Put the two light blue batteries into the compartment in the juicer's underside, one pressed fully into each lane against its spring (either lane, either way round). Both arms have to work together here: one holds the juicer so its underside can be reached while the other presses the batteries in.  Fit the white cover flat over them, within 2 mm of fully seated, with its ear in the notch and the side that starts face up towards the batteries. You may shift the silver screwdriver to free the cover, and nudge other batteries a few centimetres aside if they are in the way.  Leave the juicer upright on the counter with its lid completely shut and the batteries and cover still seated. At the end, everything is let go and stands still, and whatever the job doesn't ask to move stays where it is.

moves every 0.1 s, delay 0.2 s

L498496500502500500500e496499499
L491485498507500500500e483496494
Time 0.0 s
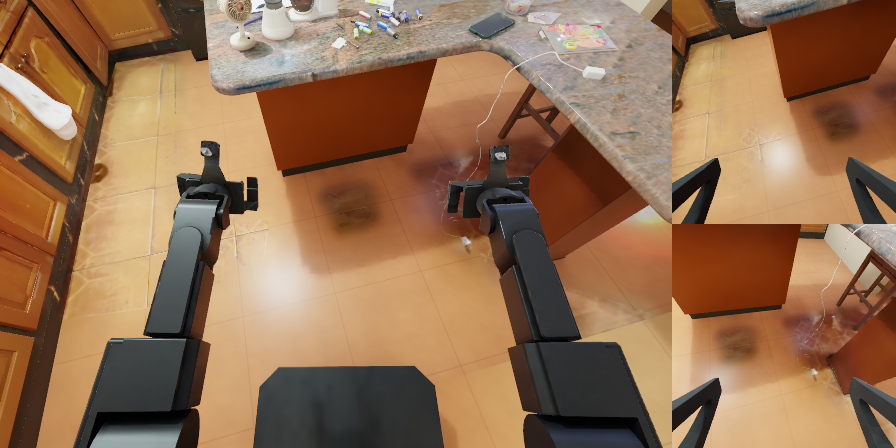C560 R575633350509553584599486498099e580609232 L440631351491553584599512502099e433609233

L484470495513501501500e465490489
L478457487518502503500e448483482
R499498501 L482450479520504501500e438474478
L492449470519507500500e433465477
L498452461517508499500e431456478
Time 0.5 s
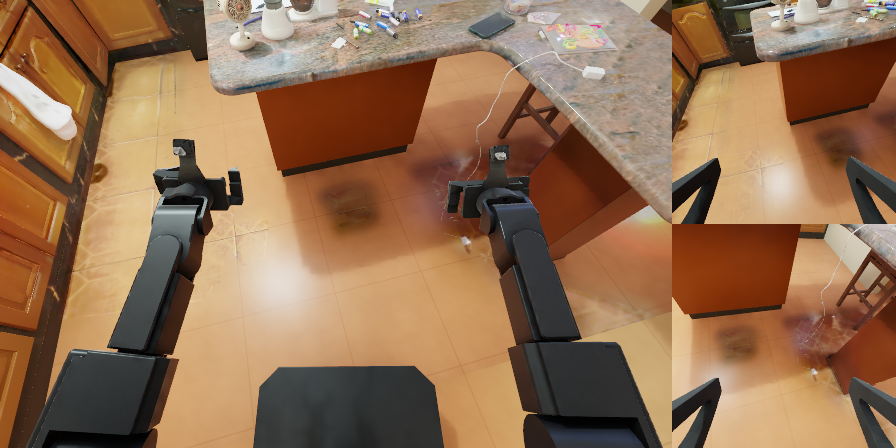C560 R575633350509553584599486498099e580609232 L435621350491538592599510506099e423606230

L503459452513509497500e432447481
L506470446507509497500e437441485
L506479444502508497500e445438491
L504487444498506497500e455438497
L502492447495504499500e464443501
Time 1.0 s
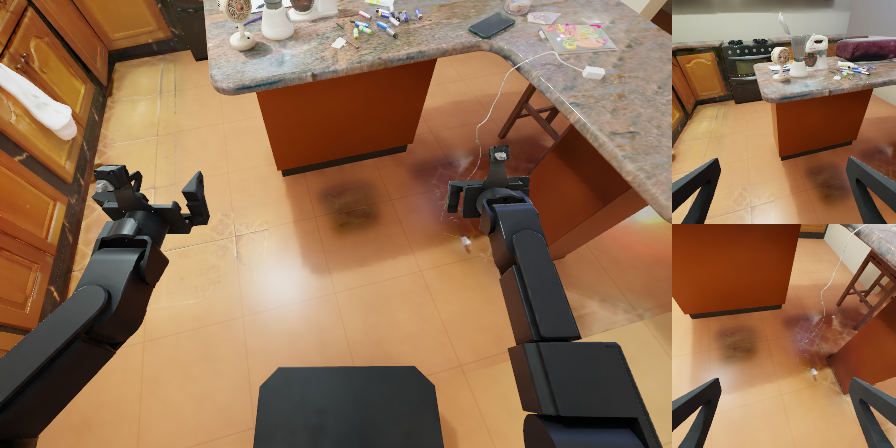C560 R575633350509553584599486498099e580609232 L429600328500512599600501500099e389580220

L501496454493503500500e473451504
L501497464493502500500e482462504
L502497477495502500500e490476503
L503498489e496489501
L502499496
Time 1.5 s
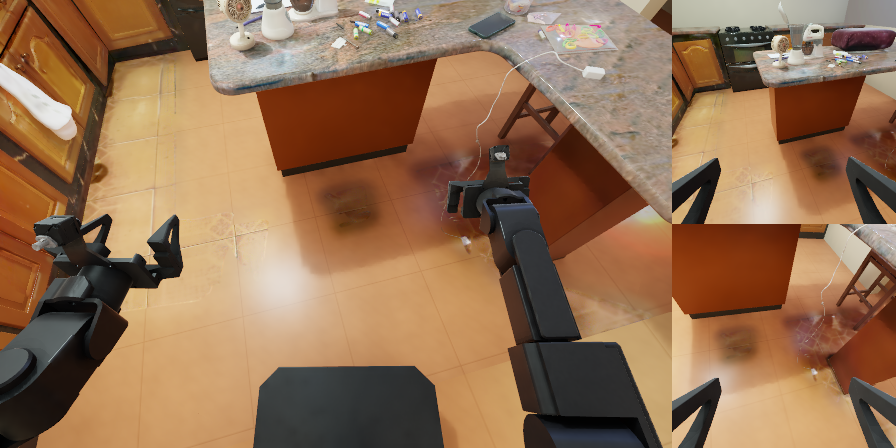C560 R575633350509553584599486498099e580609232 L427598306501520598600500499099e374557220

L501500498
L501500498
L501500498
hold
hold
R494499502499499501500e500500503
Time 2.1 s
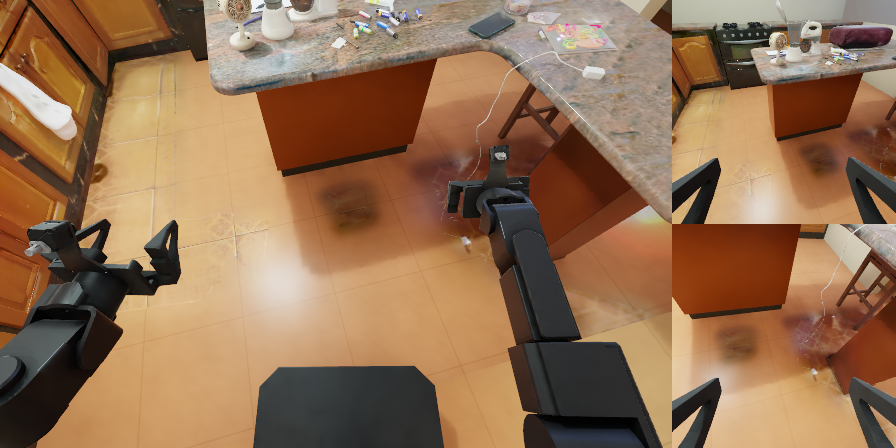C560 R575633350509553584599486498099e580609233 L428597305502521598600500498099e373555220

R478497504497497502500e498500509
R455493508494494504500e496499519
R430485512491490505500e493497531
R413477512490486505500e490496540
R404474504489484505500e488494543
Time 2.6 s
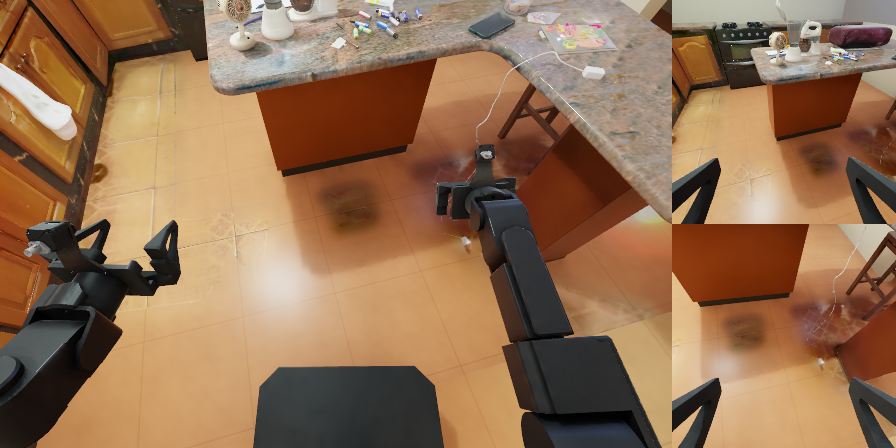C560 R568635349506560580599489501099e580609234 L428597305503521598600500498099e373555220

R404475492486483503500e487492543
R408476481485481501500e486490542
R417476475486482499500e486488540
R431479471488483497500e487488537
R444483471490484496500e489488531
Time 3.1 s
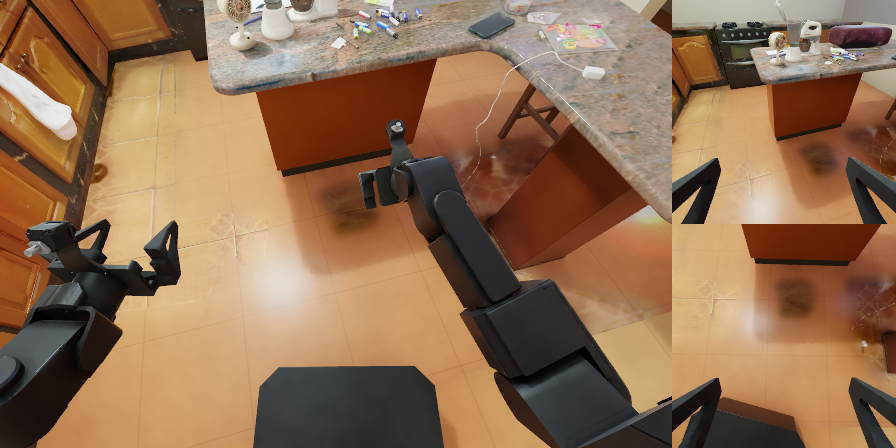C560 R522627344484582555596499529099e574606255 L428597305503521598600500497099e373555220

R461487476492488496500e491490524
R476490485496493498500e493493516
R488493496499497500500e496497508
R495496500
R497497501
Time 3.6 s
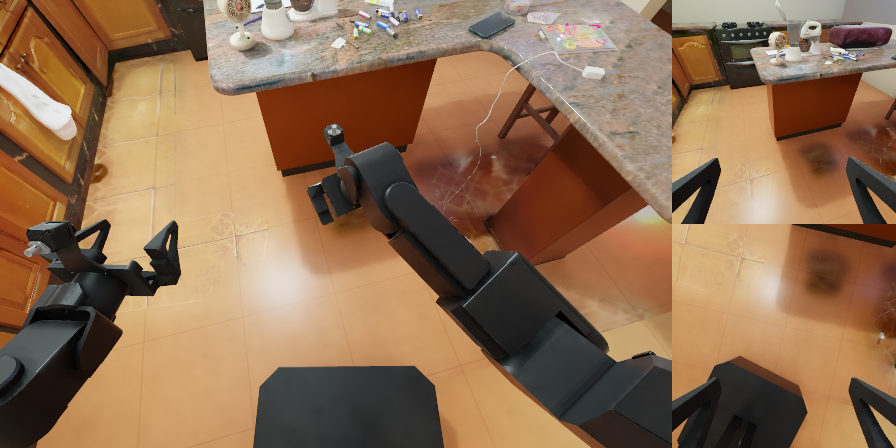C560 R503622331481591537589500546099e570601266 L428597305503521598600500497099e373555220

R497497502
R497497502
R497497502
R498497502
R498499501
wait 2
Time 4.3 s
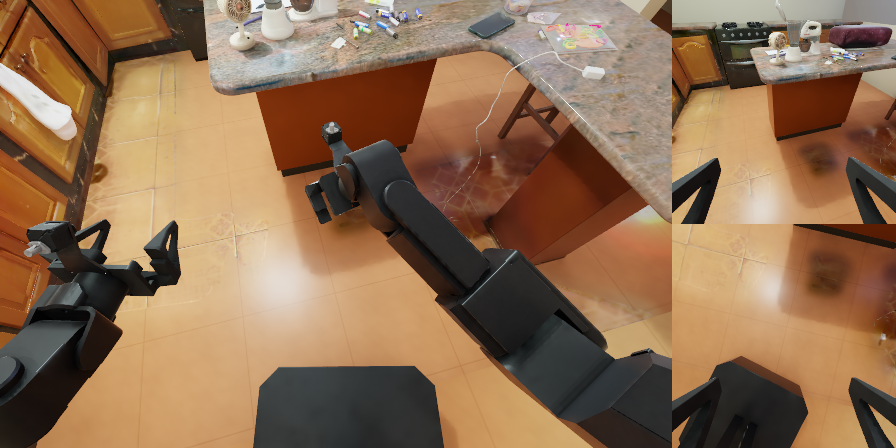C560 R502621332480591537588500547099e570601267 L428597305503521598600500497099e373555220

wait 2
B505499501
B509497502
B514496503
B518494503
B519493502
B520493502
B520493503
B520493503
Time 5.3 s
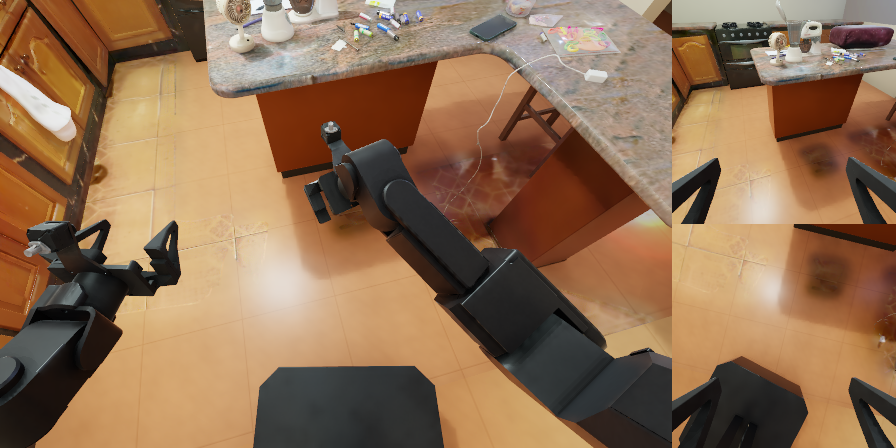C560 R504613330480591537589501546099e571594265 L430590304503521598600500497099e374547220

B520493503
B520493503
B520492503
B520492503
B520492503
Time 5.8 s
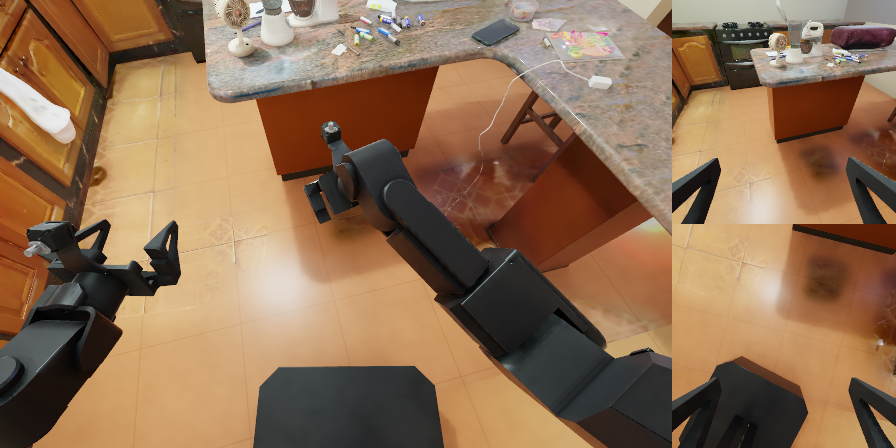C560 R503620330480591537588501547099e570600265 L429596303503521598600500497099e373554219

B520493503
B520493503
B519493503
B519493503
B519492503
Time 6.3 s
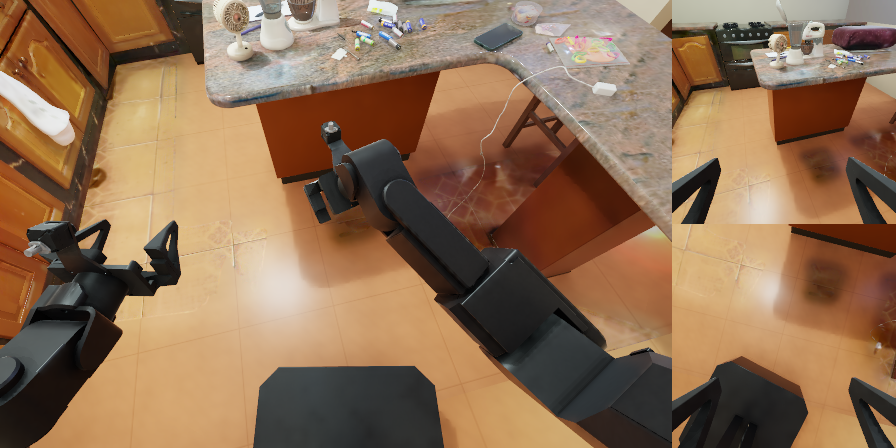C560 R502620332480591537589501546099e569601267 L428597306503521598600500497099e372555222

B520492502
B520492503
B520493503
B520493503
B520493503
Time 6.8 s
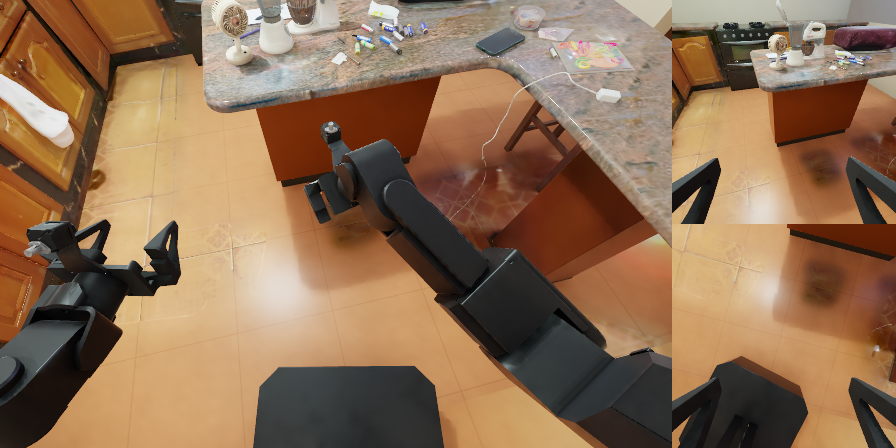C560 R498619336480591537588500547099e565599272 L423595309503521598600500497099e368553225

B520493503
B520492503
B520492503
B520492503
B520493502
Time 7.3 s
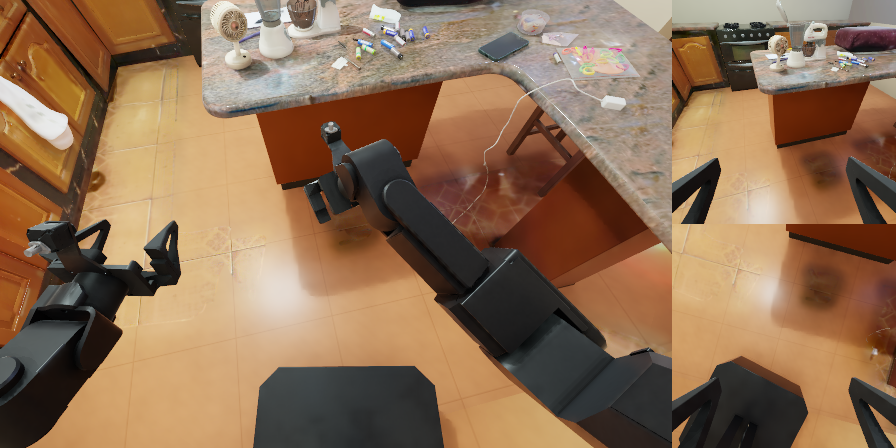C561 R503619330480591537589500546099e570599265 L429595304504521598600500496099e373553220

B520493502
B520493503
B519493503
B519493503
B519492503
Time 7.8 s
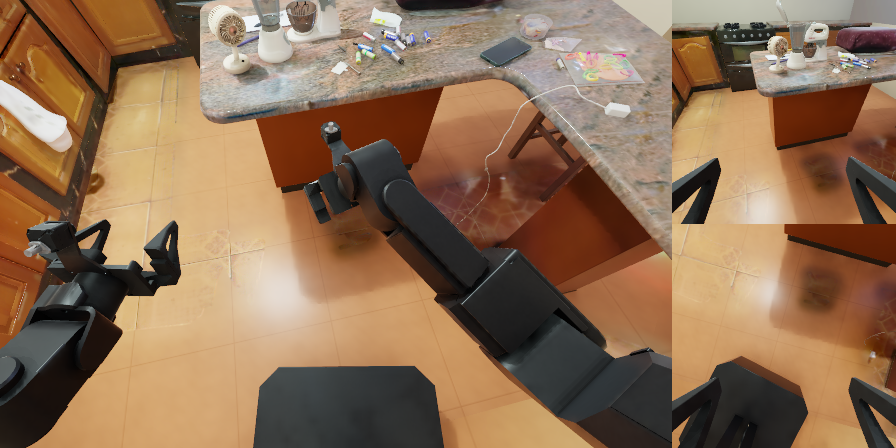C560 R501618333480591537589500546099e568598268 L427595306503521598600500497099e371552222

B520492503
B520492503
B520493503
B520493503
B520493503
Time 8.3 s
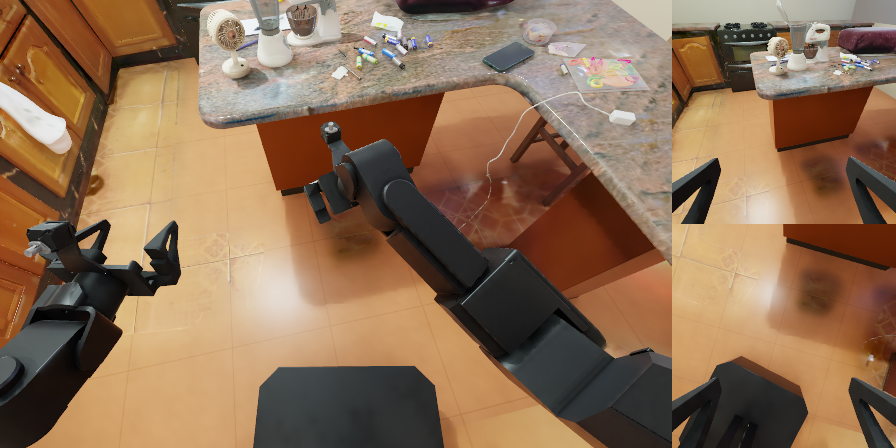C561 R500618337480591537588500547099e568599272 L426595310502521598600500498099e371552225

B520493503
B520492503
B520492502
B519492502
B519493503
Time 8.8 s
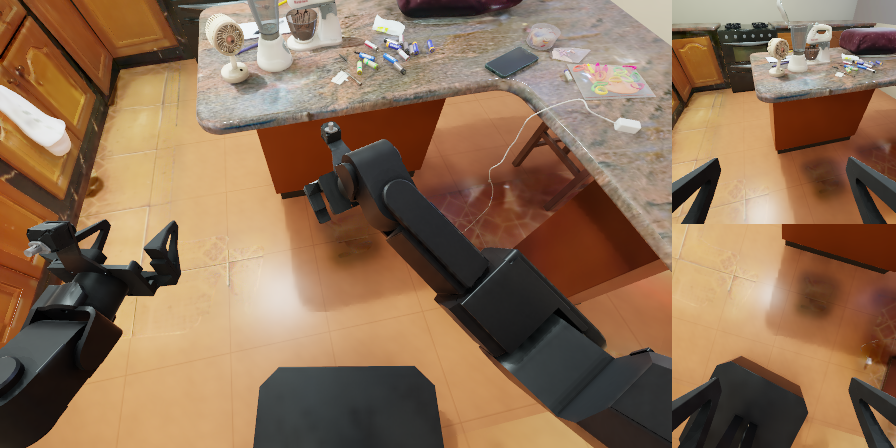C560 R501618333480591537588500547099e569598268 L427594306503521598600500497099e372552222

B519493503
B520493503
B520493503
B520492503
B520492503
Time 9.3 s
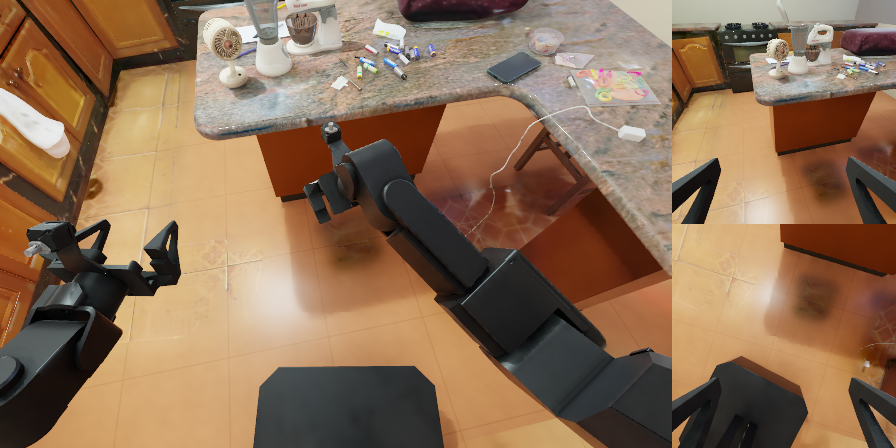C561 R500620332480591537589500546099e567600267 L425597306503521598600500497099e369554222

B520492503
B520493503
B520493503
B520493503
B519493503
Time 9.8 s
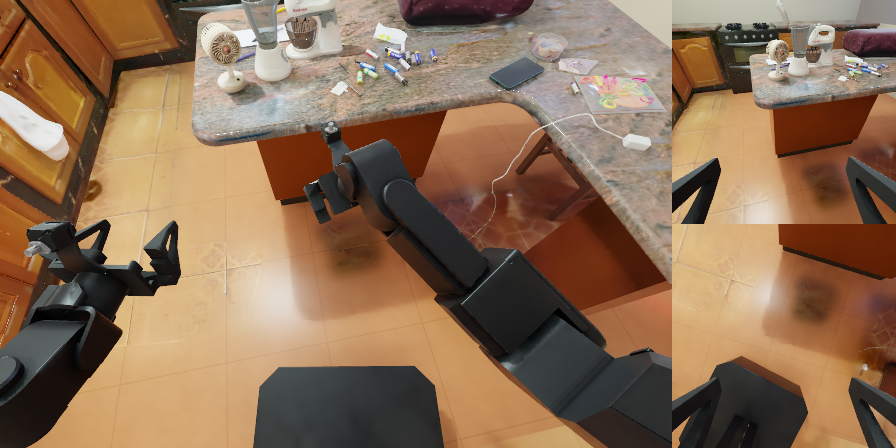C560 R501617334479591537588500548099e570598270 L428594306502521598600500499099e373551221

B519492503
B519492503
B520492503
B520493503
B520493502
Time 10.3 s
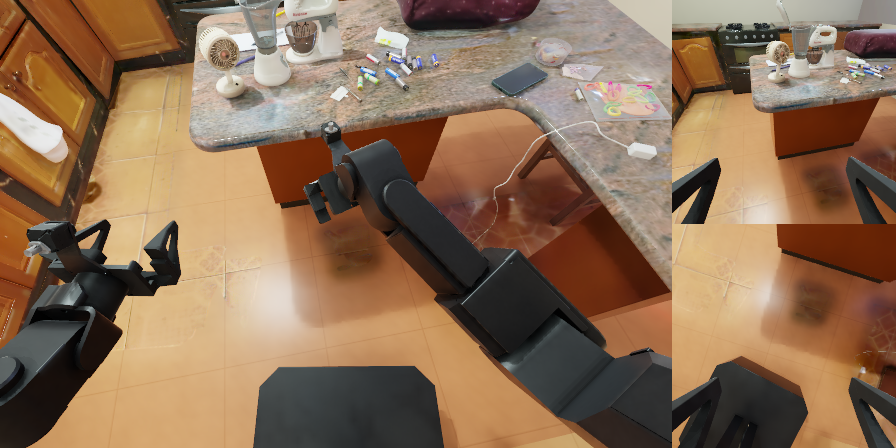C561 R503619330480591537588500547099e570600265 L428596303503521598600500497099e373553219

B520493503
B520493503
B520492503
B520492503
B519492503
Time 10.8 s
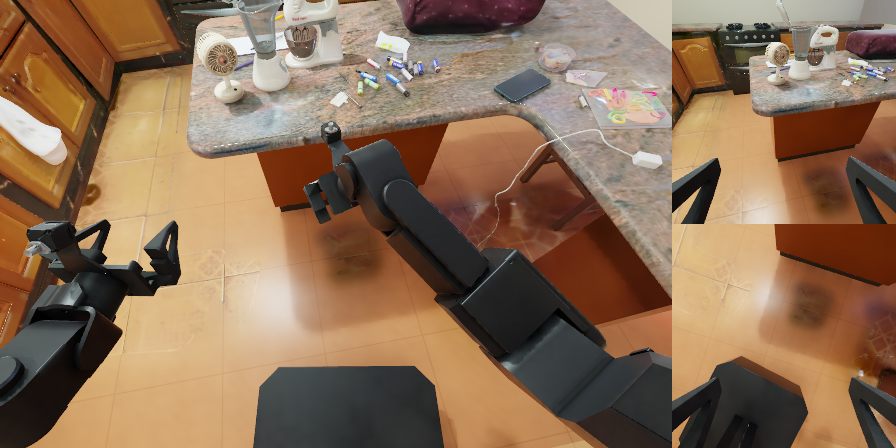C560 R501617330480591537589500546099e569597265 L427593304503521598600500497099e371551220

B519492503
B519493503
B520493503
B520493502
B520493502
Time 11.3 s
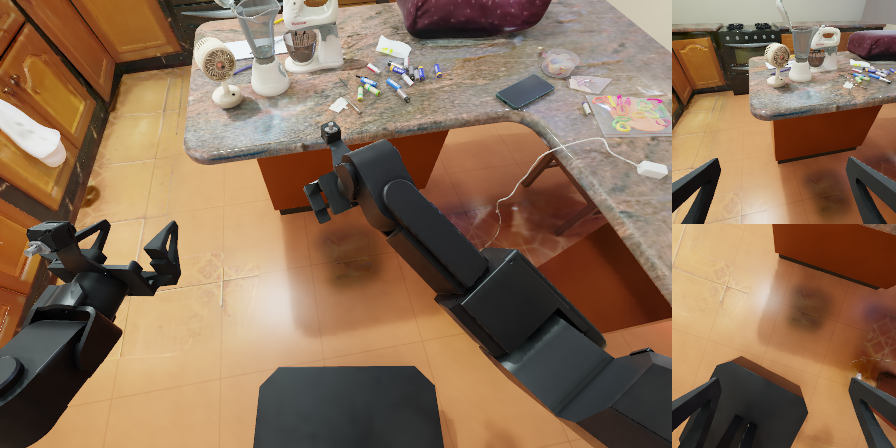C561 R501620332480591537588500547099e569601267 L427597305503521598600500497099e372554221

B520492503
B520492503
B519492503
B519493503
B519493503
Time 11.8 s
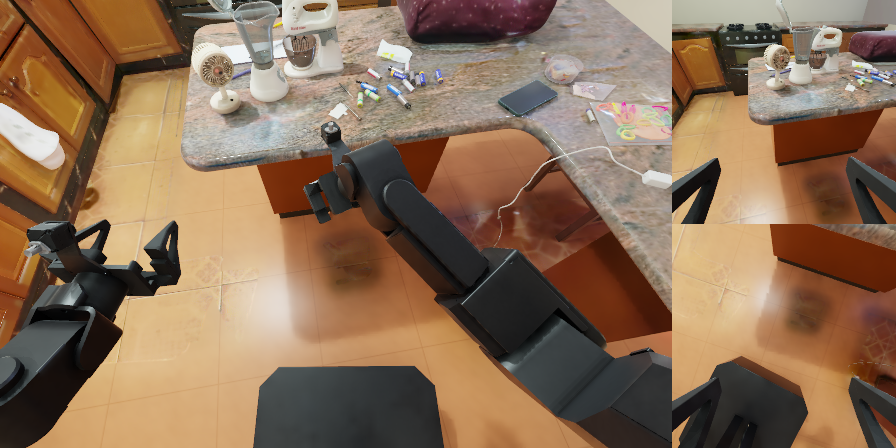C560 R500619333480591537588500547099e568599268 L426595306503521598600500497099e371552222

B520493503
B520493503
B520492503
B520492503
B520492503
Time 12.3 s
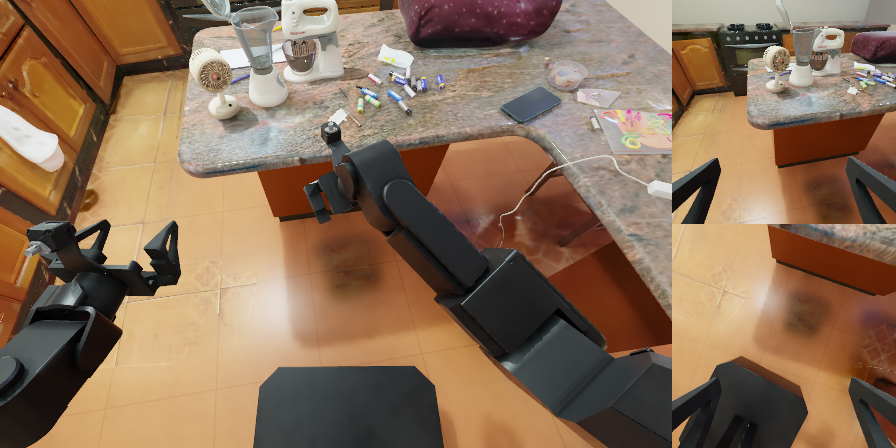C560 R502619333480591537589500546099e569599268 L428595307503521598600500497099e372553223

B520492503
B520493503
B519493503
B519493502
B519493502
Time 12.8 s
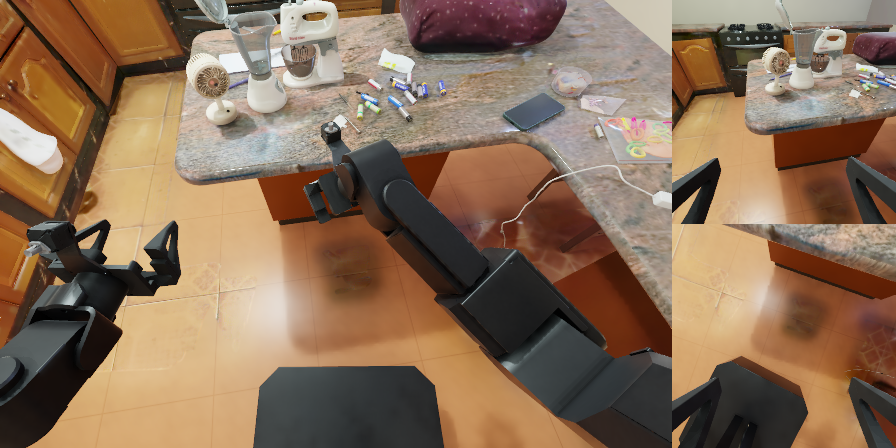C561 R499617333480591537589500546099e567597268 L425594307503521598600500497099e369551223

B519492503
B520492503
B520492503
B520492503
B520493503
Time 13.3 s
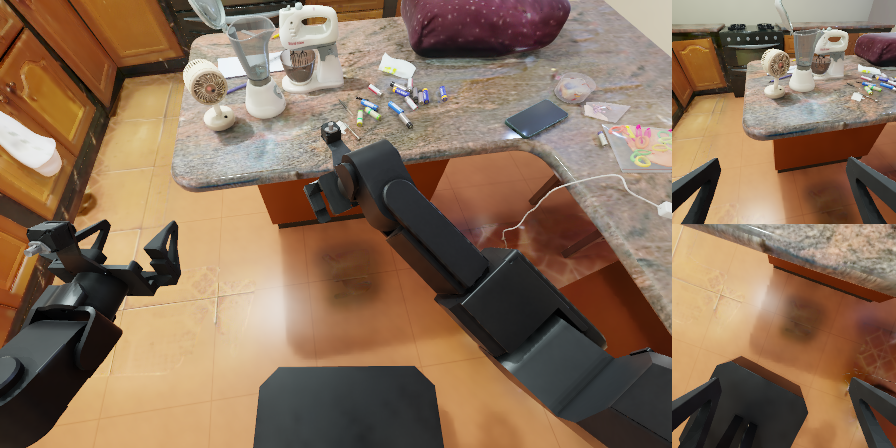C560 R503616331480591537588500547099e570596266 L429592304503521598600500497099e373550219

B520493503
B520493503
B519493503
B519492503
B519492503
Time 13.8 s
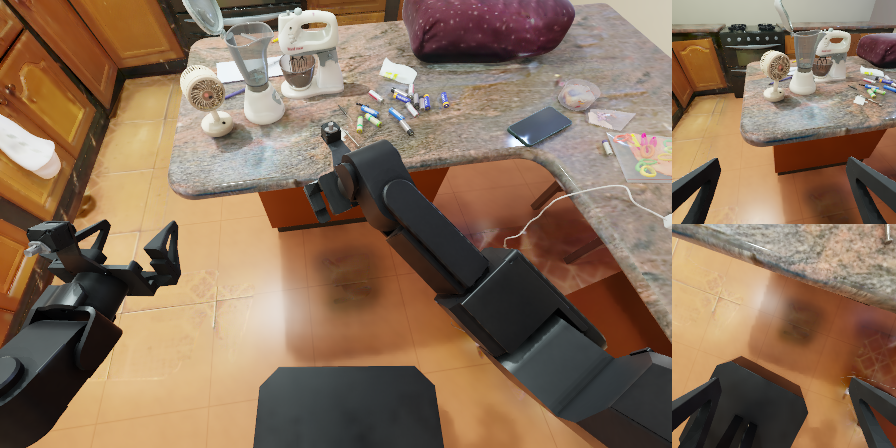C562 R503619328479591537588500548099e571600264 L429596300502521598600500498099e375553215

B519492503
B520492503
B520493503
B520493502
B520493502
